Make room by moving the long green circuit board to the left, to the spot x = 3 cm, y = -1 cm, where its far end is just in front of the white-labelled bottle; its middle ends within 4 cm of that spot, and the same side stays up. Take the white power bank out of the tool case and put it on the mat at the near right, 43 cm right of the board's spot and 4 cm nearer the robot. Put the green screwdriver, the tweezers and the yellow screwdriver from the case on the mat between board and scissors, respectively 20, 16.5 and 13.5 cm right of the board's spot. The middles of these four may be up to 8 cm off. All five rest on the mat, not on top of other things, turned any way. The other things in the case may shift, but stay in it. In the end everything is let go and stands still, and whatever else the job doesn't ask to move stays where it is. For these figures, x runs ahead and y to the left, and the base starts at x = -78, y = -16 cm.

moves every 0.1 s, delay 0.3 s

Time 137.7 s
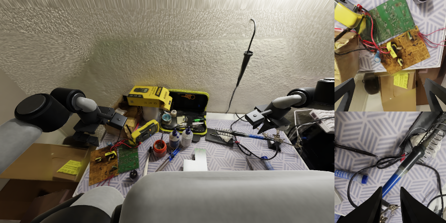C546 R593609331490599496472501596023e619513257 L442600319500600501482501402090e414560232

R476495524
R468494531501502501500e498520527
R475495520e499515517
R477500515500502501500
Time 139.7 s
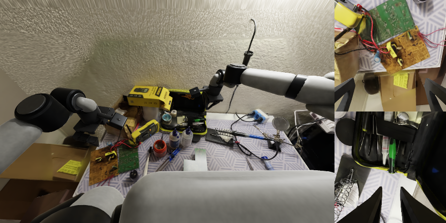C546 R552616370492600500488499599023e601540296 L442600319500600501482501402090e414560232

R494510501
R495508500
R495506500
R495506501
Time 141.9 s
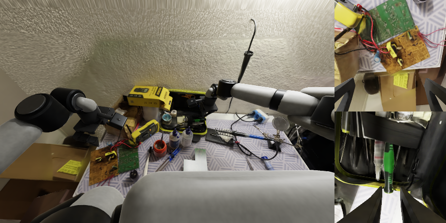C546 R551632372492600501489498599023e597549298 L442600319500600501482501402090e414560232

R498506500500500500477
R498502500500500500477
R498500500500500500485
R499500500500500500485
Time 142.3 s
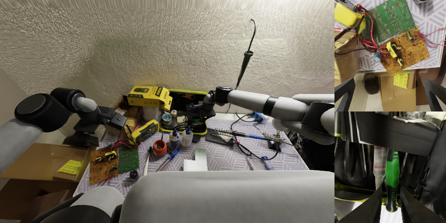C546 R551640371492600500489499599023e595554299 L442600319500600501482501402090e414560232

R500500500500501500485
R501494501
R500488502
R502478501
R502468501
R505463501
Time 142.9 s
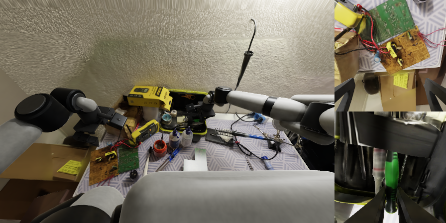C546 R550640371492600500489499599015e595554299 L442600319500600501482501402090e414560232

R506464500
R505477500
R503490500
R501497499
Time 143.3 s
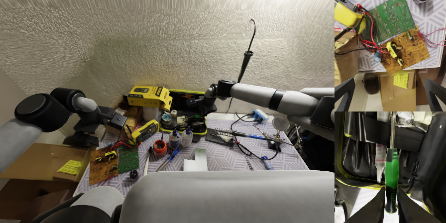C546 R550630371491600500489499599015e597549298 L442600319500600501482501402090e414560232

R501498498
R501499498
R500499498
R501499498
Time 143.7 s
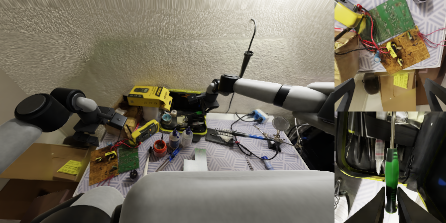C546 R551626372491600501489498599015e598546298 L442600319500600501482501402090e414560232

hold
hold
hold
hold
hold
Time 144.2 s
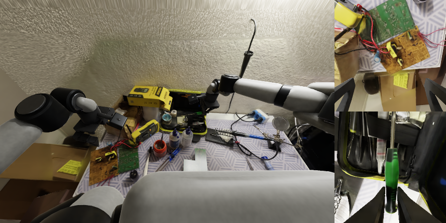C546 R551626372491600501489498599015e599546297 L442600319500600501482501402090e414560232

R507480496499491501490
R515462491499483501490
R523454488501480500490
R525458486501481500490
R521471477500481500490
R520480473500482500490
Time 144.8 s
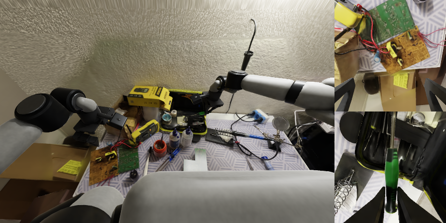C546 R553621367490599496477502597015e602542295 L442600319500600501482501402090e414560232

R515487480500488500490
R514494477500489500490
R513496471500487501490
R512496469500486501490
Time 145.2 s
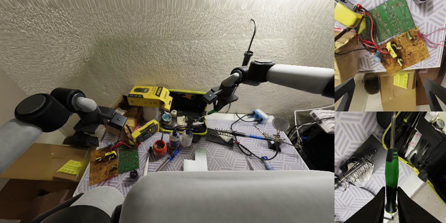C546 R561608358491599494450500586015e610531286 L442600319500600501482501402090e414560232

R516497472500488500490
R514497470501487500490
R514499469501486500490
R515499470501486500490
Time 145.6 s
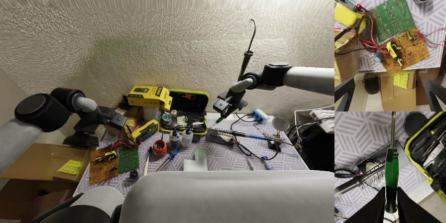C546 R565607348491599491437502578015e614526279 L442600319500600501482501402090e414560232

R515499470501485501490
R513500472500487501490
R514503472500486500490
R513505470500482500490
